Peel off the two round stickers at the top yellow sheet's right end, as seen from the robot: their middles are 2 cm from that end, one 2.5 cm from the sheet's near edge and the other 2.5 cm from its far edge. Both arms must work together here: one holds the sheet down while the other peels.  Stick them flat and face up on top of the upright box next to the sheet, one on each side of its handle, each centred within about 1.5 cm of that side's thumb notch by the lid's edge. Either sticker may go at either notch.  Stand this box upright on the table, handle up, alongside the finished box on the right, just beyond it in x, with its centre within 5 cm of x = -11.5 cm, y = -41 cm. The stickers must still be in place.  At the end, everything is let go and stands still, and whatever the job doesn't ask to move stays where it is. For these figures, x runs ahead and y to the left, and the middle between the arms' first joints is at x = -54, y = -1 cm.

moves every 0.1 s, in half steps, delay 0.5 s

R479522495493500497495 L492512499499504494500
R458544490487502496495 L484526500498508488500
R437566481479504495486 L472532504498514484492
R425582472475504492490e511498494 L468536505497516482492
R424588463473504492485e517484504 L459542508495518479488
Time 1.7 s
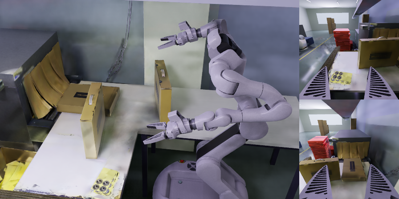C534 R518707712408534516517500599119e635738718 L495768561407536511513502599119e656715539

R428598448472502490490 L453548509492522475492
R433594439472502490485 L447546510490524473488
R435586441473504492490e475488526 L446550506490522473492
R440580434473504494484e474482532 L444548502488522475489e328536414
R447588425475502492489 L443548498486522476492e331496407
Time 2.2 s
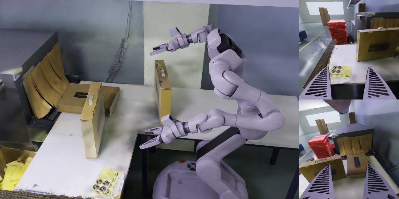C534 R503722707410541512520515597100e633740717 L490778560415550518522502597109e645727533

R450582422475502492485 L440550492484522476488
R450572422475504494490e439504525 L442550490482522474492
R454566418475506494485e436510517 L439548481478522475489
R458564419475506494490 L432544476477520479493
R457556415473506496484 L427536482479520481489
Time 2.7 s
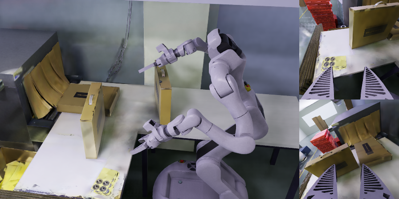C534 R486751687415552500524540588070e627740720 L479795562438572529543501590087e605742512

R461556411473506496489 L424528489481520481492
R464556406471506496485 L407516487480518485488
R468560402471506494490 L400508490478516487492e342422551
R471564395471506492485 L393498501478516487490e345424573
R471564395471504492490 L384496507478518487493e345426599
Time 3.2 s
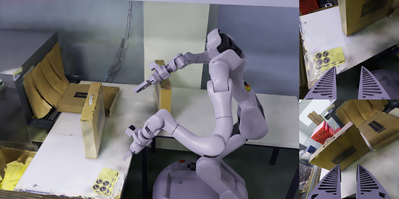C534 R478773662420559488531558575043e615747717 L470813565466590528562499579068e563725499

R471564395469504492486 L380492523482520490500e361432615
R473568397471506492491 L381492531487522494500e383438628
R477570394471506492490 L394502538494522503500
R476570392471504492495 L414518537501520506500
R476572392471504492500 L449542526502518502500
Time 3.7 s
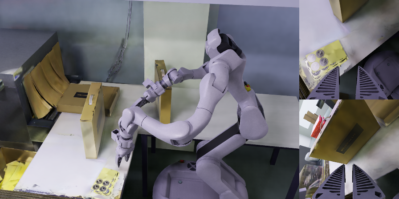C534 R472790639423560477538571560019e610760700 L460826564488598515573498568051e531712509

R478572390470504490500e481506410 L464550519502518502500
R478572390481502493500e474502407 L482548513500516502500
R479572386490500497500 L493546509500514500500
R474572391 L501540506500512498500
R465576400 L503530504500510500500
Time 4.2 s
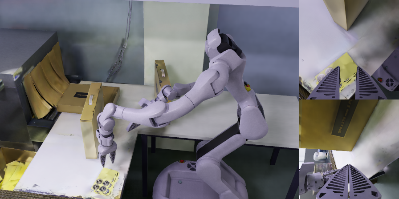C534 R467808612427558464545581538000e606765680 L439832568495600508584500554049e509704534

R459574409 L503516504
R456570417 L502508500
R461552439
R469536454
R482514474
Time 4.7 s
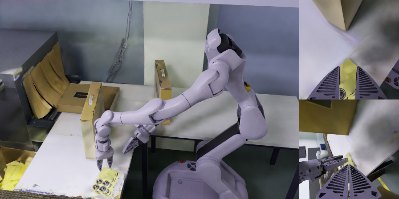C534 R461831582429556458549583528000e596764658 L435843571495599510590500543049e506708546

R492498489
R495496497
hold
hold
hold
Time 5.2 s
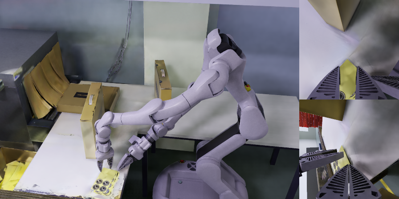C534 R454844570428556458549583528000e582758644 L435844571495599510591500542049e506709547

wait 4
R500502500
R498504500
R498504500
R496504501
R496504503
R496504503
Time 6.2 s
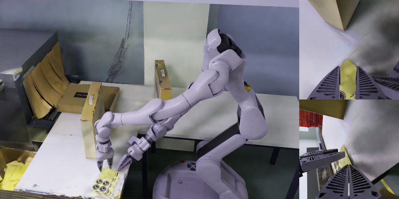C534 R453844569428556458548583528000e580757642 L435844570495599509591500542049e506709547

R496504503
Re492504511
R498502500e492504513
R494504511
R495506509
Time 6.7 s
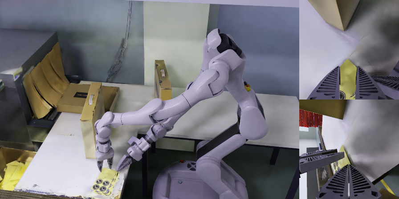C534 R452845569428556459548583528000e579757642 L435844570495599509591500542049e506709547

R501506504
R500504502
hold
R498502500
R498502500
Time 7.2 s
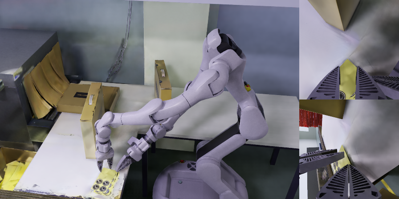C534 R452846569428556458548583528000e578757643 L435844570495599509591500542049e506709547

R498504500e491502509
R498504500e492502511
R493504509
R497506508
R503508504
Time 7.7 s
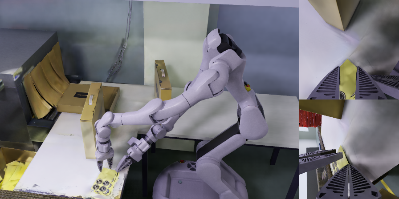C534 R452846569428556458548583528000e578757643 L435844570495599509591500542049e506709547

R502508502
R500500500
hold
hold
R502506502
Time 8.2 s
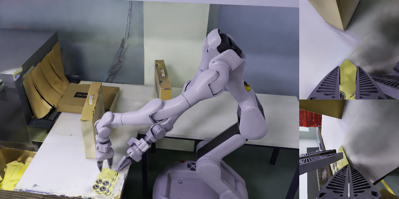C534 R452847569428555458548583528000e577757644 L435844570495599509591500542049e506709547

R502506502
R500506502
hold
hold
hold
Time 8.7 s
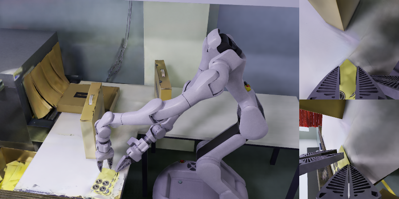C534 R451846568428555458548583528000e576757644 L435844570495599509591500542049e506709547

hold
L496502501
L494506503500498498500
L497504505
L497504508
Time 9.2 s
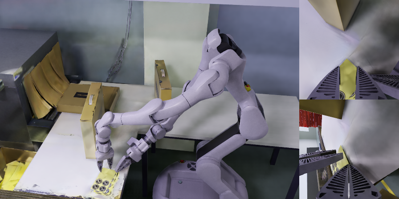C534 R451847569428556458548583528000e576757644 L435844570495599509591500542049e506709547

L497506505
L501504504
L503502504e502502498
L502504502
L507506503
L505502505
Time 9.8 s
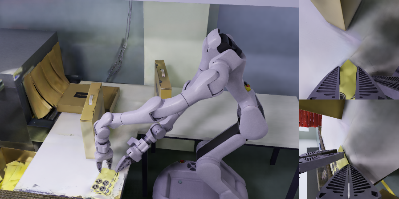C534 R451847569428556458548583528000e576757644 L434846570496599509590500543049e506710552

L503502504
L500500500
hold
hold
L500496500
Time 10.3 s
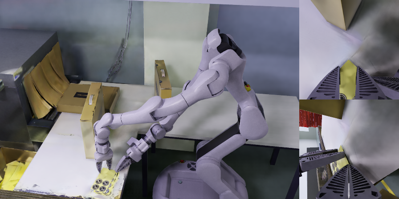C534 R451847569428556458548583528000e576757644 L434847570496600509590500543049e506711554

L500494502
L502494502
L502498500
L499500496
L498500498500498500495
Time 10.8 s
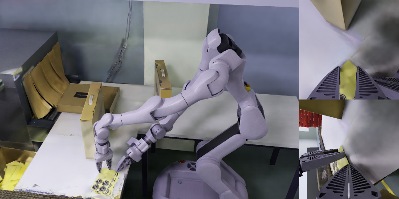C534 R451847569428555458548583528000e576757644 L434847570496599509590500543049e506711555

L498500502500500500495
L501498504500500500495
L501498504500500500495
L500498502500500500495
L500500498500500500495
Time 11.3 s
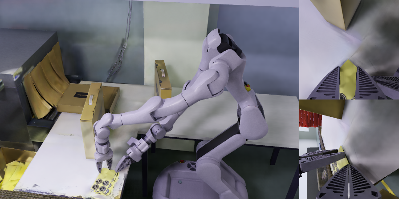C534 R451847569428555458548583528000e576757644 L434847570496600509590500543047e506711554

L500500498500500500495
L500500500500500500495
L500500500500500500495
L502500500500500500495
L500500500500500500495
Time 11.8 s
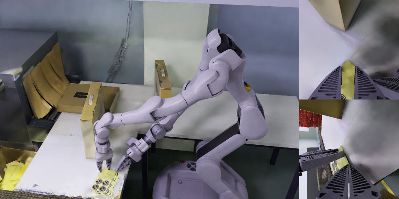C534 R451847569428555458548583528000e576757644 L434847571496600509591500542039e506711554

L500494500500500500509
L500488502
L500482500
L500478500
L500476500
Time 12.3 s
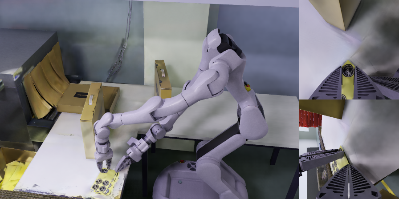C534 R451847569428555458548583528000e576757644 L434846570496600509591500542036e506711554

L498476498
L498484500
L500492502
L500498502
hold
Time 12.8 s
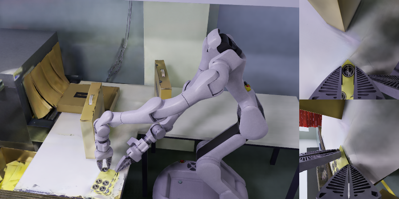C534 R451847569428555458548583528000e576757644 L434843571496600508591500542036e506709550

hold
L501498506
L501498506
hold
hold
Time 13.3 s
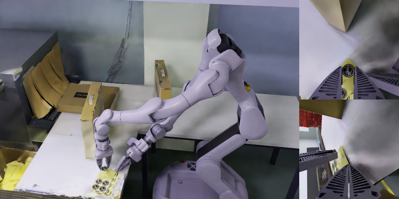C534 R451847569428555458548583528000e576757644 L434841570496600508591501542036e506708547

hold
R502498500 L501486504
R502494500 L501474510
R502490500 L505458520
R504490499 L508448529
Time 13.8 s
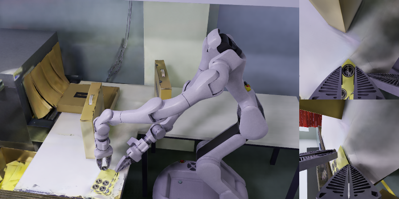C534 R451847569428556458548583528000e576757644 L434841570496600508591500542036e506708547

R496490503500498500500 L509440537
R487490508502496498500 L510436543
R473492512503492495500 L511436547
R458492516503490495500 L509438547
R454494521505490495500 L509438549
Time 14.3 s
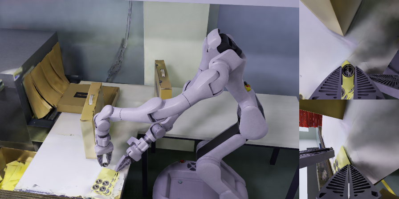C534 R451845569428556458549583527000e576757645 L435835574496600509591500542036e506705544

R454494521505492493500 L510438553
R462496516503494495500 L512438557
R471496508502494498500 L515440559
R484496500e477490507 L515440561505496503500
R492492497 L515440561507494505500
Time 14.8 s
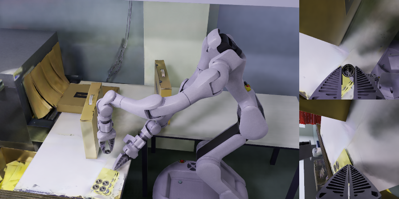C534 R445844571433560456550580533000e570756648 L439818587496600508591500542036e505699542

R491494505 L518448552507494507500
R494496503 L501434548508492511500
R498496500 L496426553510490513500
L496430553508490511500e502448498
L495438549508492511500
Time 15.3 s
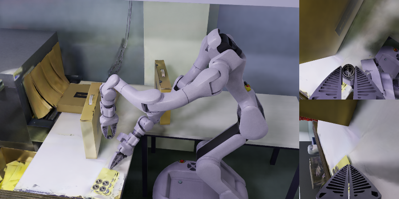C534 R441845573437563454551578536000e562753649 L443804601495599511590500544036e504693544

L494442555510492511500
L498450559509492509500e499482508
L498454557507492507500e498478514
L487448565510492511500
L483450567510492511500
